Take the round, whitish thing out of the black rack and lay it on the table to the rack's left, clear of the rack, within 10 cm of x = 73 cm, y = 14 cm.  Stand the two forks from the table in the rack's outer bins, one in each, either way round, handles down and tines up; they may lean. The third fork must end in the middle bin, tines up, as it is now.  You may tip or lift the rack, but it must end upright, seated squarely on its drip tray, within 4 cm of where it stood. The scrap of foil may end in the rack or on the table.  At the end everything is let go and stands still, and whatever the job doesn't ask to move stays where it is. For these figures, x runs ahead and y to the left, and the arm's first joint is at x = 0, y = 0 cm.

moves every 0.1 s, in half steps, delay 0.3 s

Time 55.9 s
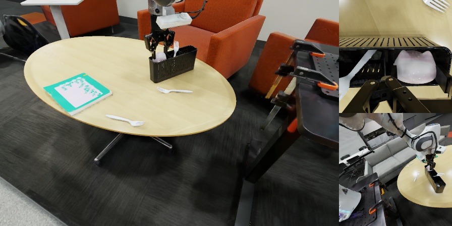C544 R492586429499600500419499441059e574452375

R509414502
R507414503
R507438503
R509464505
R509488505
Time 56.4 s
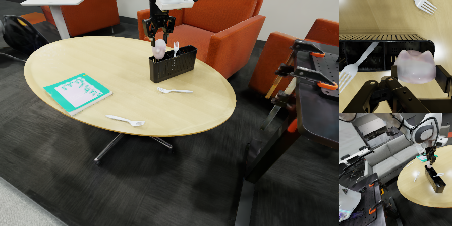C544 R492571428499600499419499441059e576441373

R508502506
R507506508
R501502508
R498500506
R495502503
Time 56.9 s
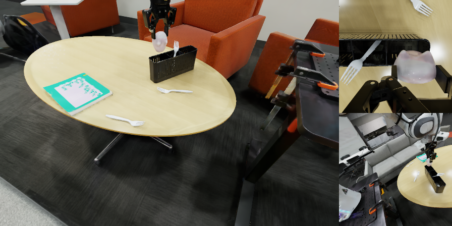C544 R493565427500600499420499441059e578436372

R495502503
R494502501
R496504502
R494504501
R494504501
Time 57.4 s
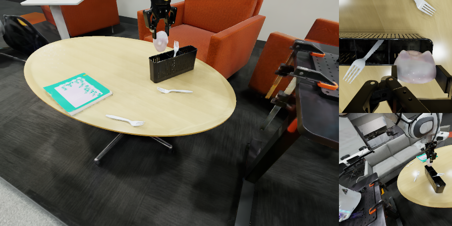C544 R494565428501600500420501440059e578436371

R494502501
R493502502
R494502501
hold
hold
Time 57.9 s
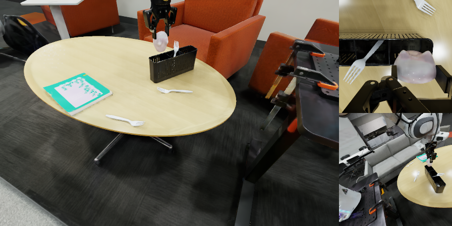C544 R494565428501600500419501441059e578436371

hold
hold
hold
R488500483505478491490
R475500464509456482490
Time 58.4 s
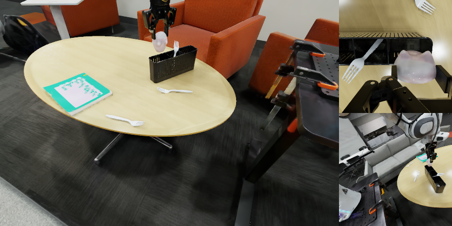C544 R493566428500600501419501441059e577437371

R462500452513436474490
R451502446517426470490
R449506449519420469490
R448508456519418469490
R450510460519418469490
R452508464518418468490
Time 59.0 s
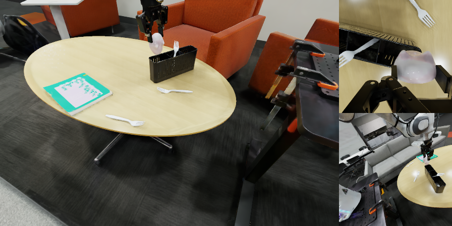C544 R488565419512599507439513422059e574441367

R451508466518418468490
R448508466518418468490
R448510469519418469490
R448514472521418468490
R453520475519418467490
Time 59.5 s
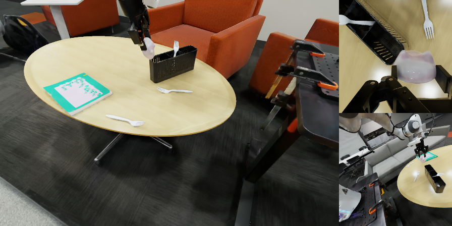C544 R480565408523594525487529405059e570452358

R456524478519418467490
R460530483518418468490
R463532488518418468490
R468536492518418468490
R468540495518416468490
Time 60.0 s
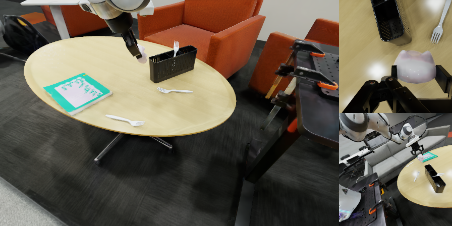C544 R473568399523585547538536415059e567464350

R473548499516416467490
R480554499516416467490
R488562503515418466490
R493564505515418466490
R498566506515418466490
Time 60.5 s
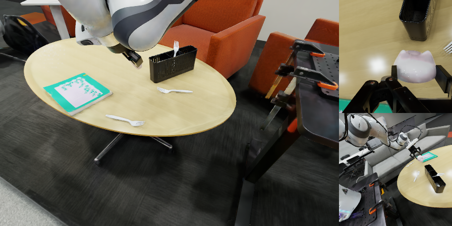C544 R468576396512575565579532448059e567471344

R499566504516418464490
R502568501514418463490
R503568497514418463490
R504568495509434469490
R507568495507448475490
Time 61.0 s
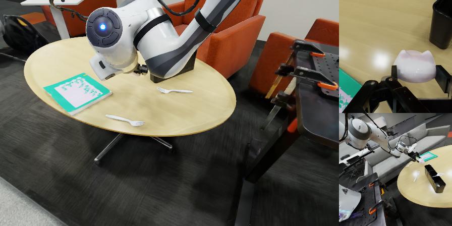C544 R466588397492566574598517495059e567474340

R505556494503468484490
R501546493500478490490
R496530492498486493490
R492516491498488496490
R491510492498488496490
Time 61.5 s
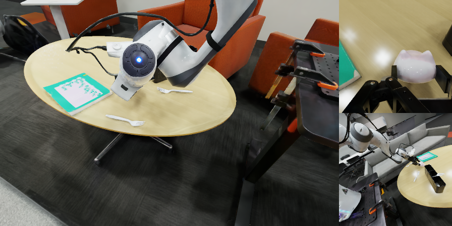C544 R467599397478563574596502526059e568478339

R492508494497490497490
R494508495497490497490
R495510493497490497490
R498510496497492497490
R501508498497496497490
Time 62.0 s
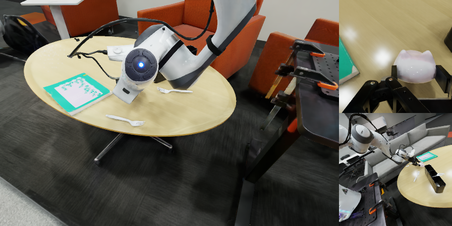C544 R467601397477563574596501528059e568480339

R503504500
hold
hold
hold
hold
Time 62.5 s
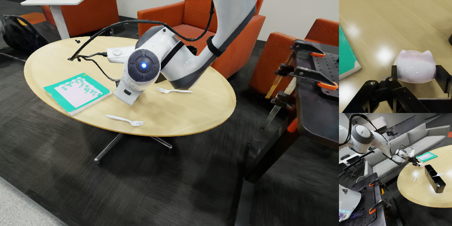C544 R466602396475564573595500532059e568481339

hold
hold
hold
R503498497498500499529
R503498497498500499529
R503498497498500499529
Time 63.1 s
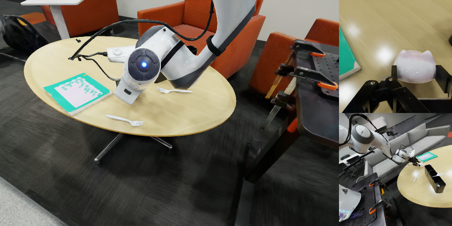C544 R466602396475564572595500532059e568481340

R501498498500500500519
R506466489500500500509
R511436480
R515422468500496497462
R521418455498494496462
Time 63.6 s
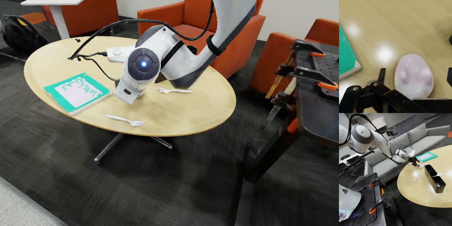C544 R466602396475565572595500532088e568479339

R531444435493480492464
R541474423490466487475
R550504409485450483485
R555520403483442479500
R555526403482436478500
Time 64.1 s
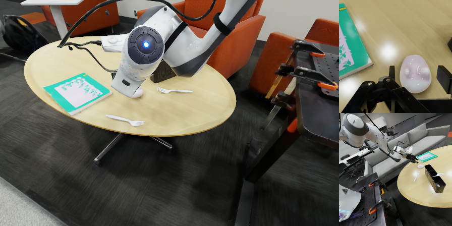C544 R465592388470567568592500540059e568468335

R550524402483434476500
R543522404485432477500
R538522405483430479500
R530520414487436482500
R523522423490440484500
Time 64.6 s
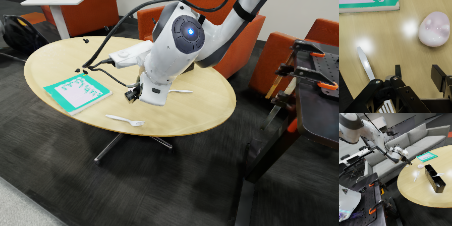C544 R474598365458581541567498574049e569460331

R509520456496460492500
R495518483503478497500
R485514503506488502500e499534492
R479512507506494502500
R478508511505494504500e498526496
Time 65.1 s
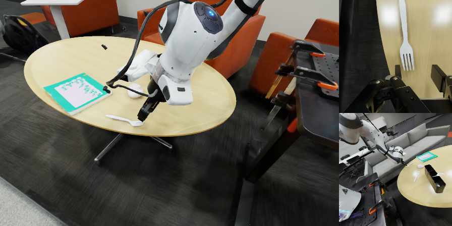C544 R483601348458589515537502593049e569460330

R477508512505496504500e498524499
R482508513505498504500
R487508507
R493506502
R497502497
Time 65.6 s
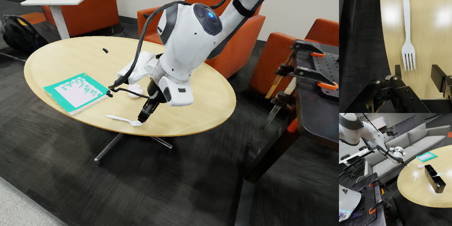C544 R482601348457589514534501594049e569462329

hold
hold
R502496501
R503498503
R503498503
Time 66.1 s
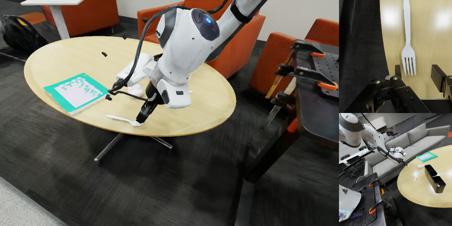C544 R480603349456589515533500594049e569465329

R504498501
R504498501
R504498501
R504498501
R492518501500498500500
R479538501
R470550502e485524586
R465554505499498502500e486534591
R464542510
R464534512
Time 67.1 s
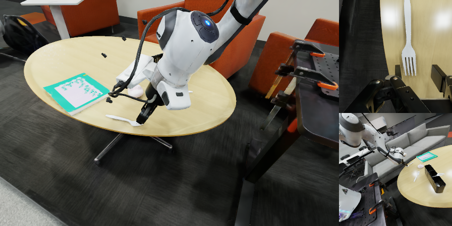C544 R480605349456589515532499595049e569465331

R469526506
R474522500
R478516498
R483512499
R484510500
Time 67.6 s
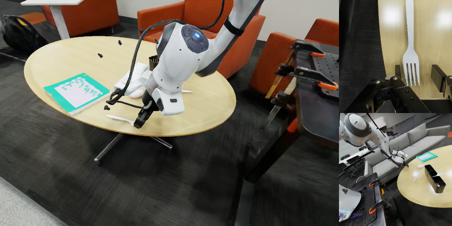C544 R477611350457589514532501595049e567469342

R488508503
R488508503502502501460
R490508502500502500460
R494506501500500500460
R499504502500500500464e501504498
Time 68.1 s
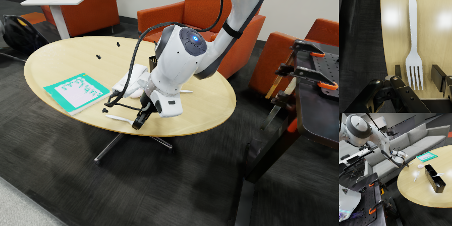C544 R475612350456589514531500595048e567470343

R499500502500500500474
R501500498500500500476
R504480498500500500476
R507460498500500500476
R511426499
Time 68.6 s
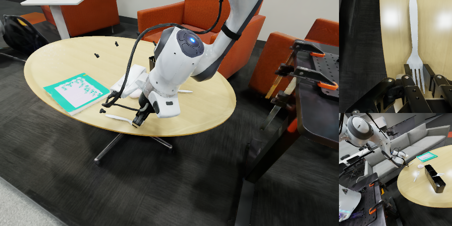C544 R474613350456589514532501595024e567471345

R514392498
R521374499
R528366500
R536398500
R540432501
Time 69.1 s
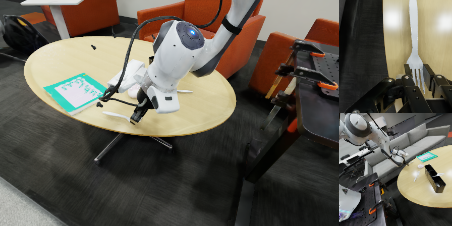C544 R472607350455588514531501595024e567467344

R541462500502500494490
R537480499502500494490
R530484498
R523484500
R516486503
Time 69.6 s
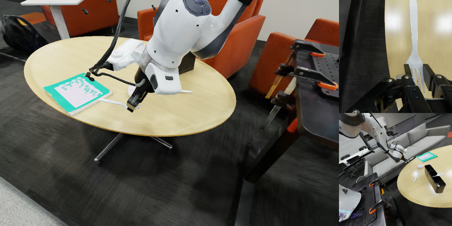C544 R473594350454588514532502595024e568454343

R509492505
R503498505
R499502504
R497504503
R497504500
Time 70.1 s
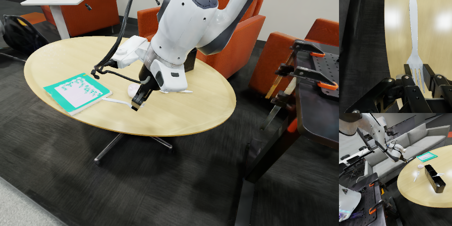C544 R477591349456589514531501595024e569450342

R496504499
R496504499
R496504499
R496504499
R496504499
R496504499
R497486520488518503490
R497466539475536506490
R498448557464552510490
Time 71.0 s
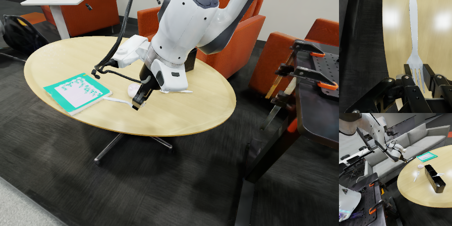C544 R477591350456589515532500595024e569450342

R503432567456560511490
R510424567450564511490
R514420565448566510490
R517420559448566510490
R516420554448566510490
